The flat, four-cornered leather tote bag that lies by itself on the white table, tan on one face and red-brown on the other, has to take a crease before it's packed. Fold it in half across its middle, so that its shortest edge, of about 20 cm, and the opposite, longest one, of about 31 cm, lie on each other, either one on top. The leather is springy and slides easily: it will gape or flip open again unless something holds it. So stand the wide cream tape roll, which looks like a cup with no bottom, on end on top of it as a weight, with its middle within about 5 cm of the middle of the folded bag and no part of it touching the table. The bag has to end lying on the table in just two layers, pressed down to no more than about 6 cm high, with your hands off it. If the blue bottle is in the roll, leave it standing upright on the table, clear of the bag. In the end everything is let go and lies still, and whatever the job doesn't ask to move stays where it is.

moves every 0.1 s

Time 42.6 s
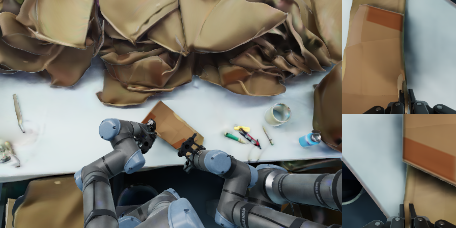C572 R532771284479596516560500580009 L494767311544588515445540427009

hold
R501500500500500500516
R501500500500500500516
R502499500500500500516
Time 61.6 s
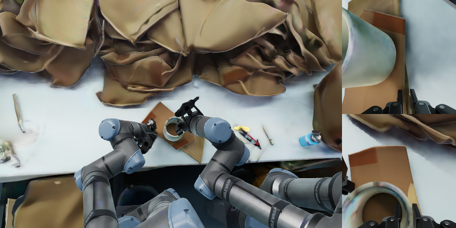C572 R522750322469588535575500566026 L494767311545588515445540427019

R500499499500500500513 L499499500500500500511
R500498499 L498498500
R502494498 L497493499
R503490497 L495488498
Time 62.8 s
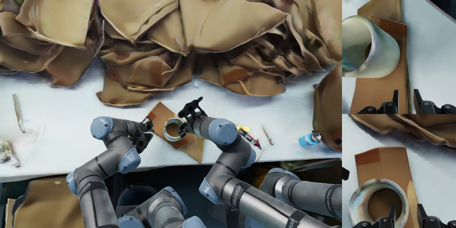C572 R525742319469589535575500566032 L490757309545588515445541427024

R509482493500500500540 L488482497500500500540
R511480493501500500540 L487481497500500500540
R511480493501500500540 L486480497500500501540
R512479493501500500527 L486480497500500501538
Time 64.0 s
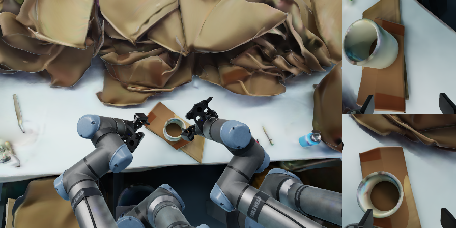C572 R531732315469588535575500566088 L483747308544588515445540427087

hold
hold
hold
hold
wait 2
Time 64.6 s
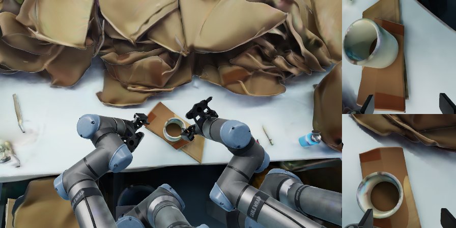C572 R531732315469588535575500566088 L483746308544588515445540427087

hold
hold
hold
hold
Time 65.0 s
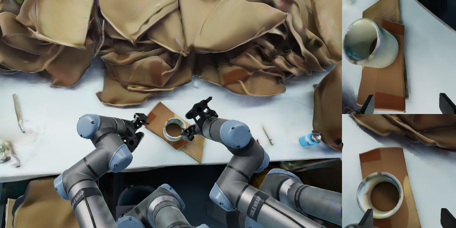C572 R531732315469588535575500566088 L483747308544588516445540427087

hold
hold
hold
hold
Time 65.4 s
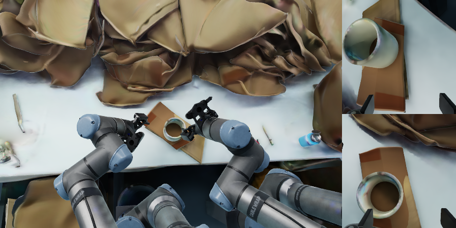C572 R531732315469588535575500566088 L483747308544588515445540427087

hold
hold
hold
hold
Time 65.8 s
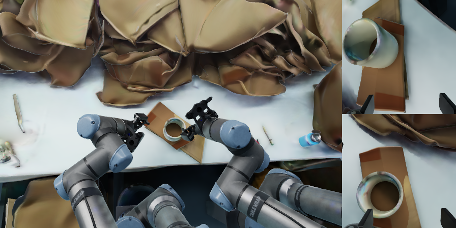C572 R531732315469588535575500566088 L483747308544588515445540427087

done
